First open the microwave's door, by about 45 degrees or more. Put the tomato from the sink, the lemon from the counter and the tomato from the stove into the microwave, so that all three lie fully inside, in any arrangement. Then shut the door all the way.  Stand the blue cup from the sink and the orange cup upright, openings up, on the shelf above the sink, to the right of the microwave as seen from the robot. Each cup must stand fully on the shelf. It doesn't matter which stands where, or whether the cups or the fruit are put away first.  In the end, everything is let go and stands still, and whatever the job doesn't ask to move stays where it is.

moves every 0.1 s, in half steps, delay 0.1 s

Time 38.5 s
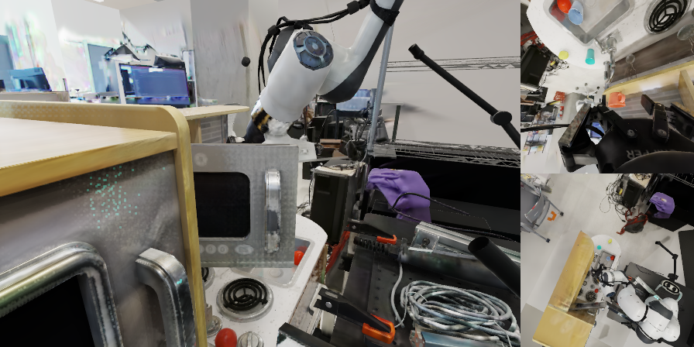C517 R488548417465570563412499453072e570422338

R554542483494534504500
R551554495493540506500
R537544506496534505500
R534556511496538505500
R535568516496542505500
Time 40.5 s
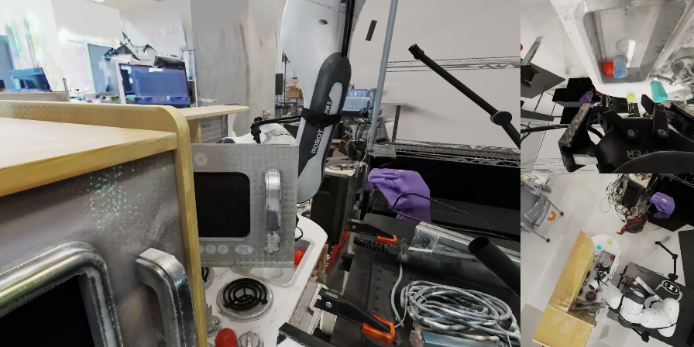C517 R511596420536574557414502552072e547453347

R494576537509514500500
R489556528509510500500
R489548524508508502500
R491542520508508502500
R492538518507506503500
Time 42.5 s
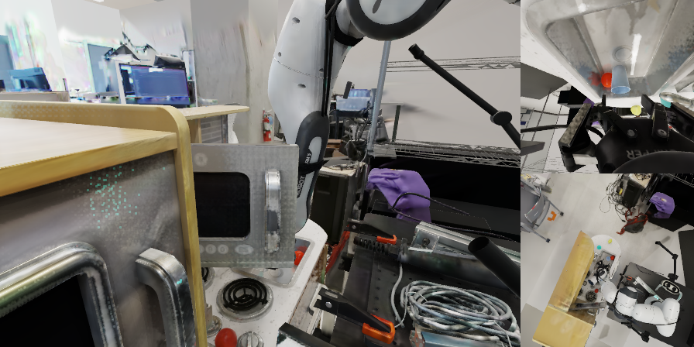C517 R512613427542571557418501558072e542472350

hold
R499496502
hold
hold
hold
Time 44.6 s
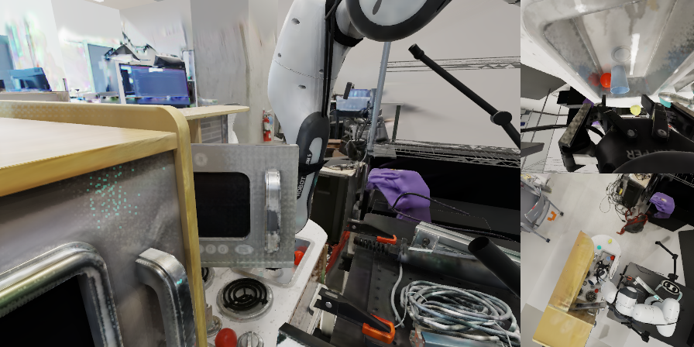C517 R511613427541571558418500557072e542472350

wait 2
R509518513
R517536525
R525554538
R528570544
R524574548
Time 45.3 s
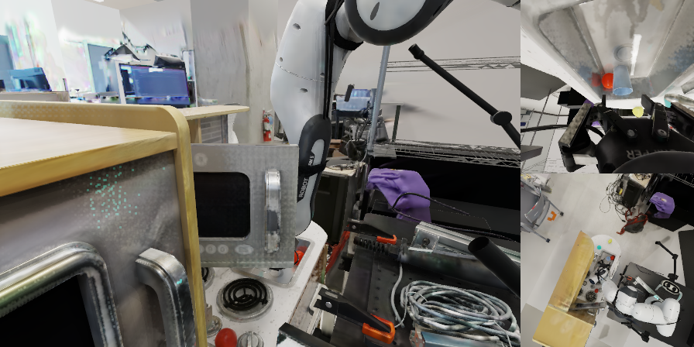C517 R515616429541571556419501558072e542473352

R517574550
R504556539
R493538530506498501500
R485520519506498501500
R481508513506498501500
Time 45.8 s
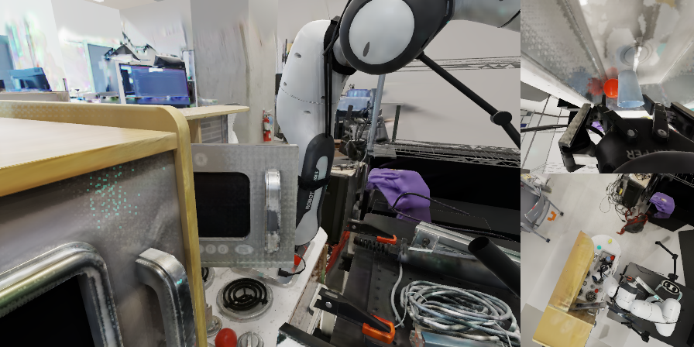C517 R520625434542572555419502559072e543480356

R482504510
R486504507
R489504506504498500460
R491504505505498498460
R491506505505498498460
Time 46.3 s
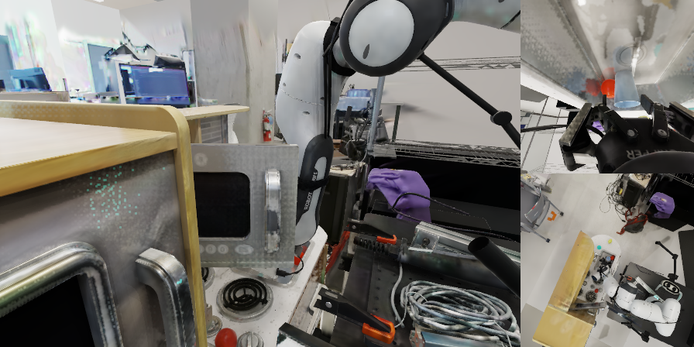C517 R518625434541572556419501558065e543481356

R491506505505498498460
R493506506505498498460
R493506506505498498460
R495506506505500498460
R497506507504500500460
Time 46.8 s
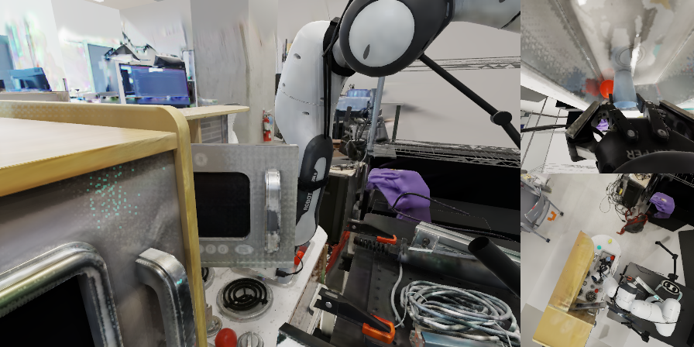C517 R518625434541572556418501558048e543481356

R498506505
R501506503
R502506501
R503506499
R506480492
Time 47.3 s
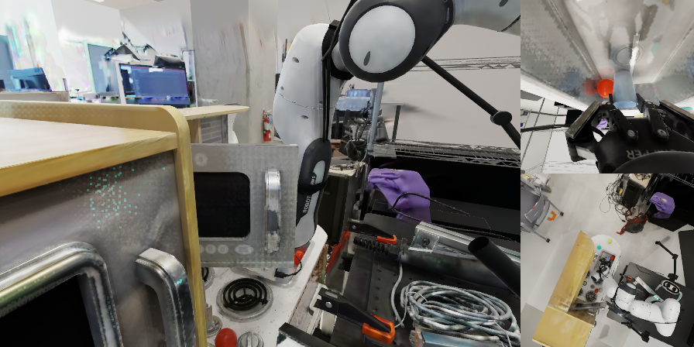C517 R517624435541570558418500557048e542482355

R507454484
R505412480
R501370478e506378468
R497350479e511362466
R497346477
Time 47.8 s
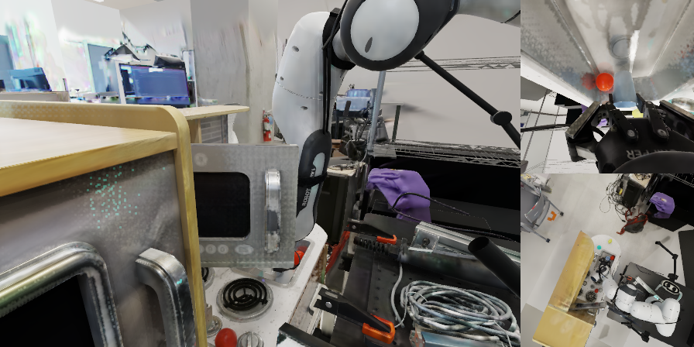C517 R515615436540569560418497558048e542476353

R508384473493500497490
R519424473492500494490
R525458474492500494490
R525476479492500494490
R520480481492498494490
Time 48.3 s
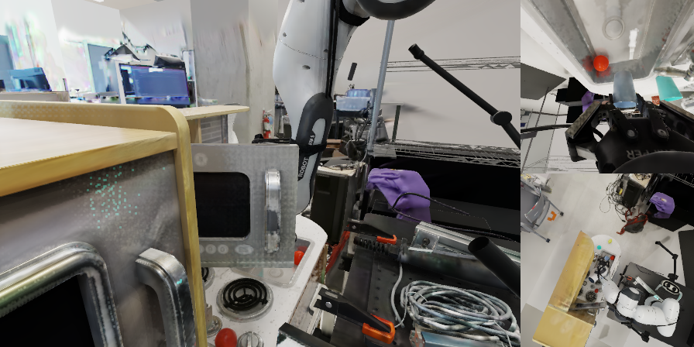C517 R513603435540570560419497558048e543465350

R515478482494498495490
R509478484495498498490
R506480487
R504486491
R502496495
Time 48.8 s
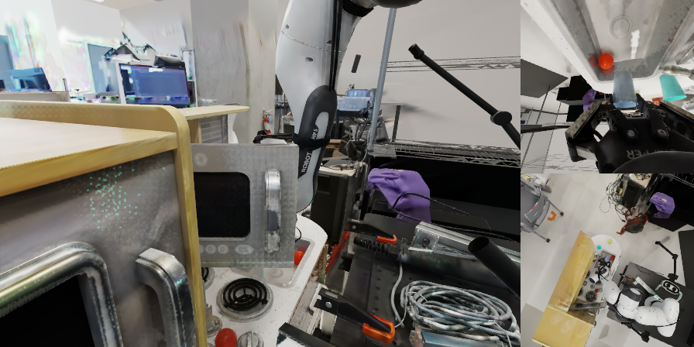C517 R515601433541570558418500558048e544462349

hold
R499506502
R498508504
R498506505
R498506505
R496506505
R496506505
R496506505
R496506505
R496506505
R496504505
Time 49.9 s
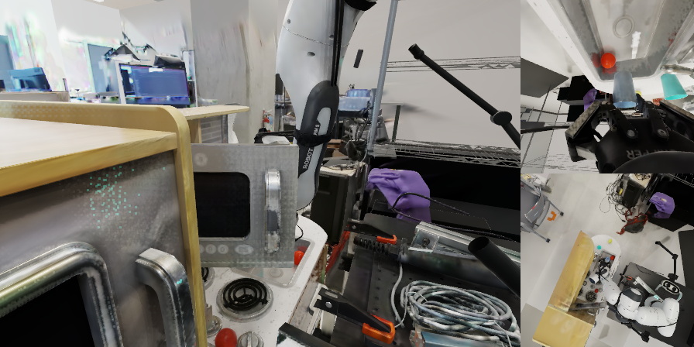C517 R516600432541571558418501558048e544461349

R497504503
hold
hold
hold
hold
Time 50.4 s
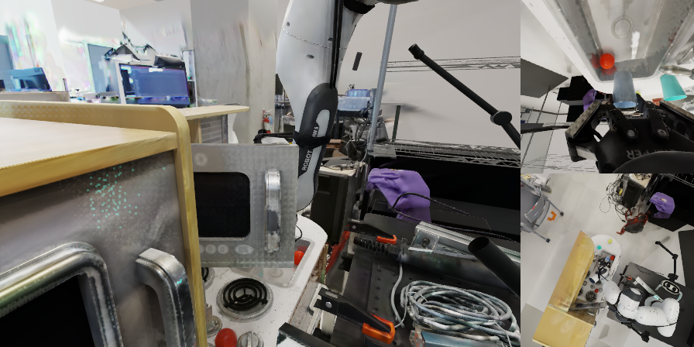C517 R515601433541571558418500558048e544461349

hold
R494484493499492502490
R486470487497482501490
R476444476497468503490
R471420463495456502490
R473398453497448501490
R477388445498444499490
R481384441499442497490
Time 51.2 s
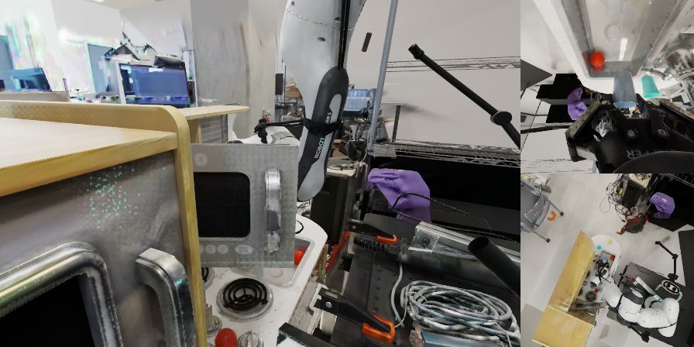C517 R507593430526572565408499539048e546454346

R484388438499444497490
R484390438498444499490
R484392438498446499490
R486394439498446499490
R484394438498446499490
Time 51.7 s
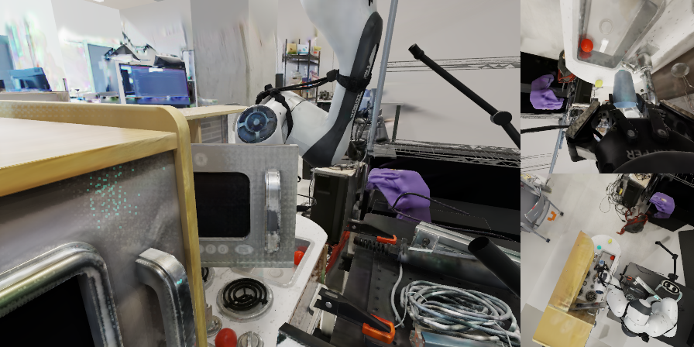C517 R498573422499571571400501499048e554437337

R484394438497446501490
R482396439497446501490
R482396439497446501490
R482398439497446501490
R481398441499446502490
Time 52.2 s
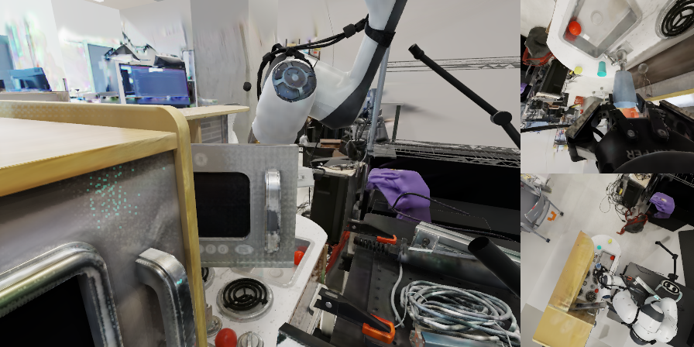C517 R491558415477570567406501467048e563426334

R480400443499446502490
R468416468501452503490
R456432495501460503490
R461456509501472503490
R454482529499482502490e493514539
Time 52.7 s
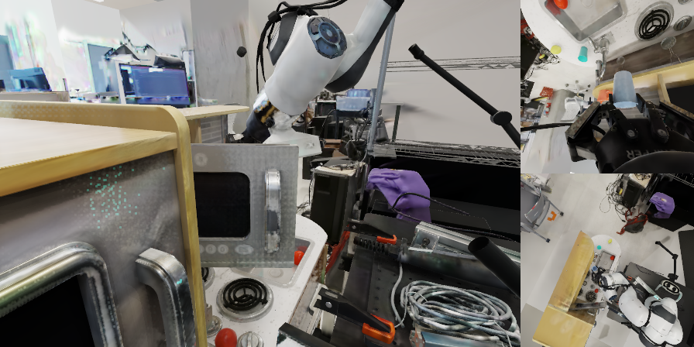C517 R483542410457568559420501440048e572420335

R447502544497490501490e474530547
R448516547496492498490
R450524552497494497490
R452528546497494497490
R455526537497494497490
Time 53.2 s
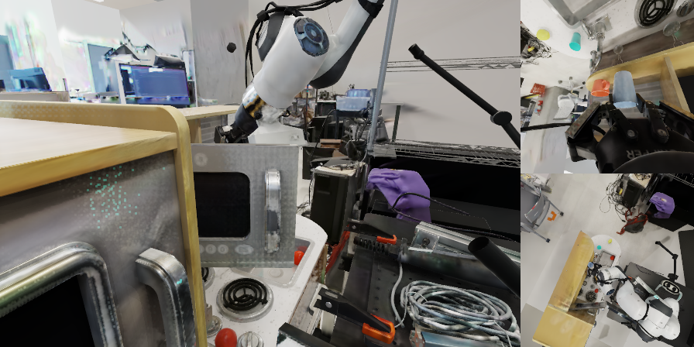C517 R475540419453567557422500437048e569423341

R461526528497494497490
R468524523497494497490
R477522516497496497490e484524526
R482520511497496497490e489520524
R487518509497496497490
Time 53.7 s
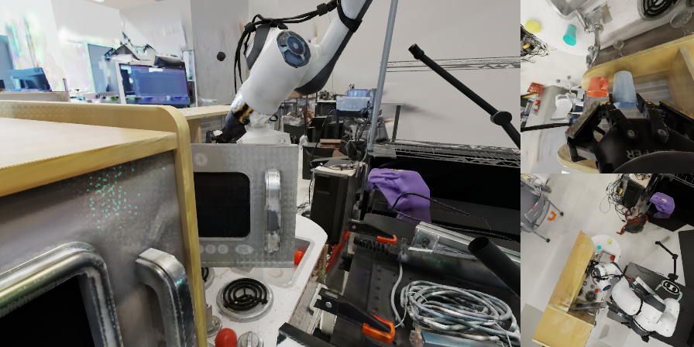C517 R469544424452567557423500436048e564429346

R489516510
R488514508
R493512501497496497490
R495510496497496497490
R502508490497496497490
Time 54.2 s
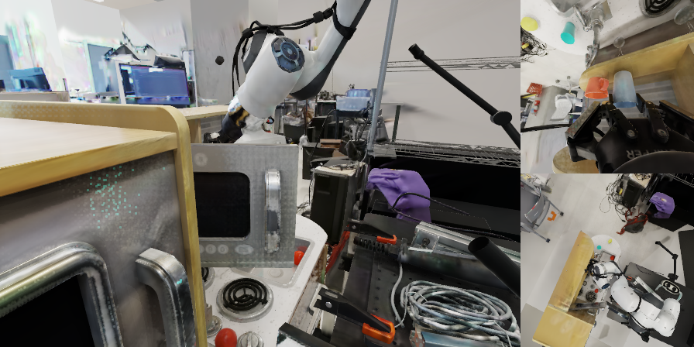C517 R467545427452567557423500436048e563431348

R508504488
R508504488497496497514
R509504491497496497514
R509504491497498497514
R509504491497496497509
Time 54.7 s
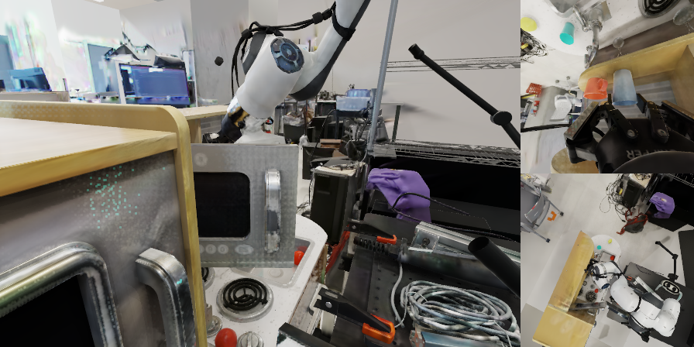C517 R467546426452567557423499436056e563432348

R509502491
R509502491
R508502493
R507500494
R504500495
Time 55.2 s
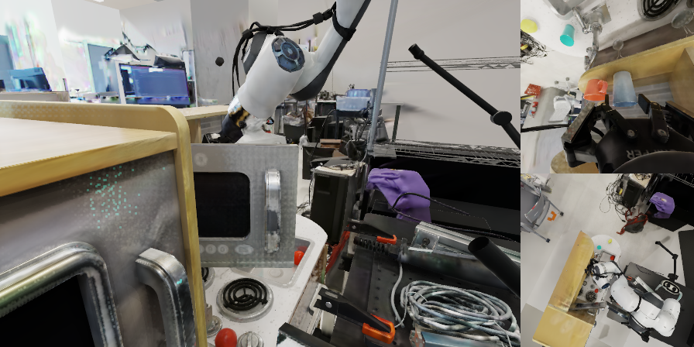C517 R467546426452568555424499435062e563432348

R504498495
R503498497
R503498497
R503496497
R503496499
R501496498
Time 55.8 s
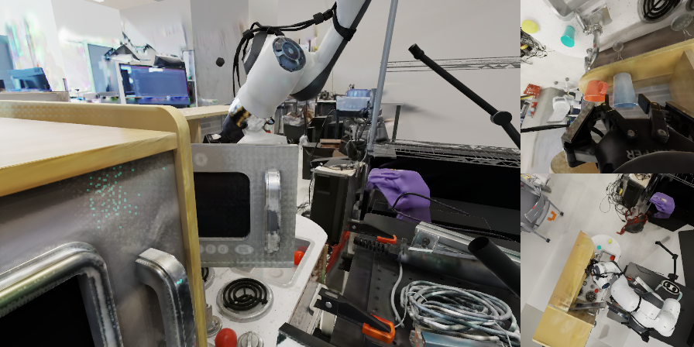C517 R468547425452569555424500434062e563432348

hold
hold
hold
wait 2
R515492482
R532484464
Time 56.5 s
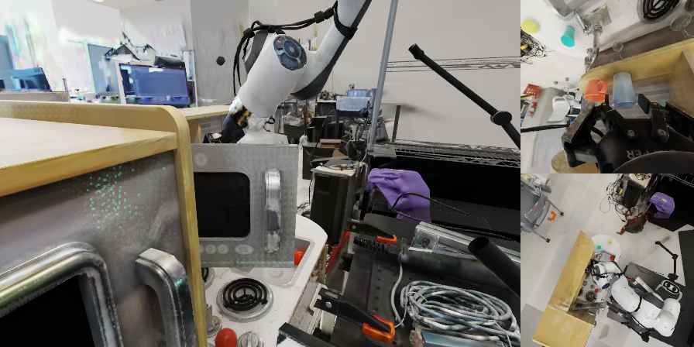C517 R468546425452569555425500434062e564430347

R547478449510504492500
R555470442521508483500
R552472444530512474500
R549476450536514468500
R553482456535514461500e527464435
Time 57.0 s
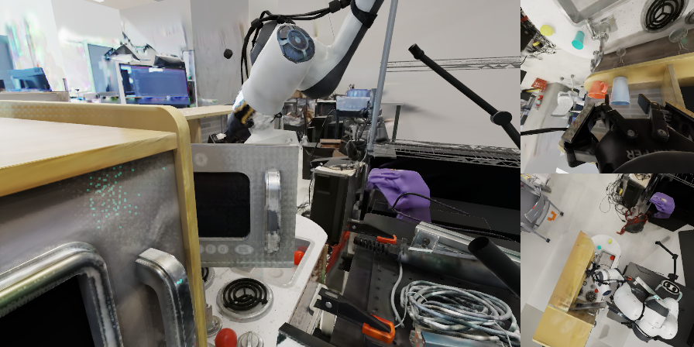C517 R474543416459567562424512436062e567425339

R558486460533514456500e527470451
R565490453513508453500
R566492442496504452500
R564494437479500455500
R563492434469498457500
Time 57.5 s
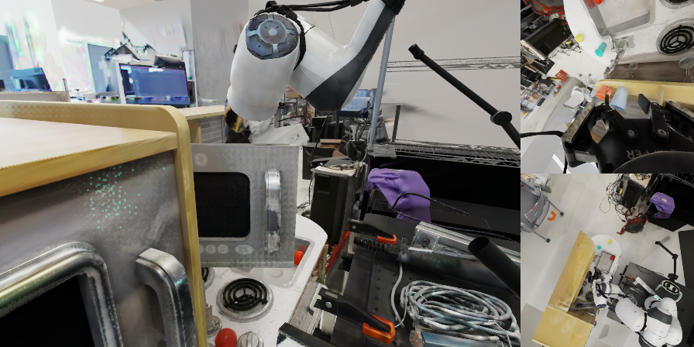C517 R482543405480568571428539442062e571419331

R560494431463496461500
R560498431462496463500
R558500430459496464500
R557502429459494466500
R549504430454492470500
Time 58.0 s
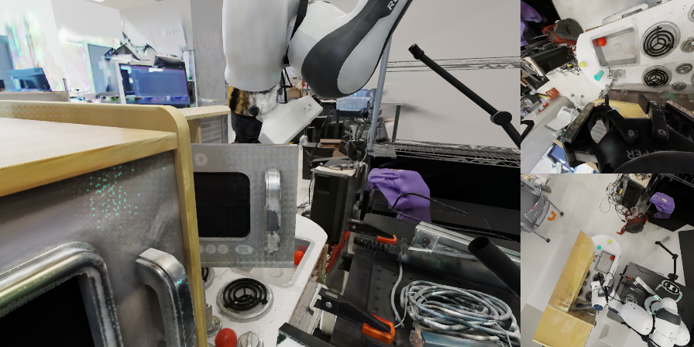C517 R492544392497585553440541431062e579414330

R546504433451492478500
R540504441449492486500
R534504450448492494500
R525502459448492503500
R518502466449494512500
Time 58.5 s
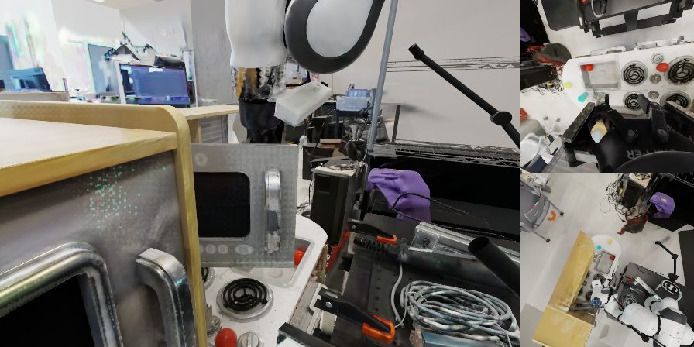C517 R500546378506598521450521416062e585412331

R509502476450494519500
R499502484453496527500
R493502490455496532500
R489502495456498535500
R488500497457500536500
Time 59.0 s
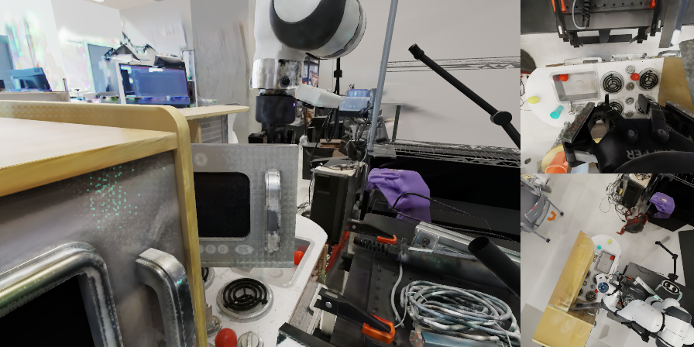C517 R503548373495599491452490413062e588411334

R486500498457500536500
R486504496458498534500
R485506495456498535500
R477522492461494537500
R469534490464490541500
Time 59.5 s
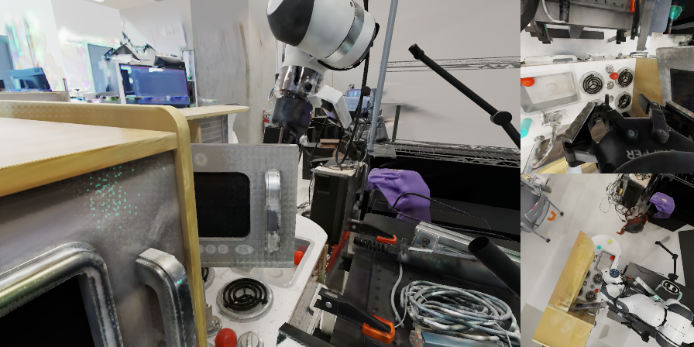C517 R504548370476590464460457419062e589412337

R459556484481484542500
R453574478494480541500
R454564486499484530500
R454572486513484526500
R453576492524484524500
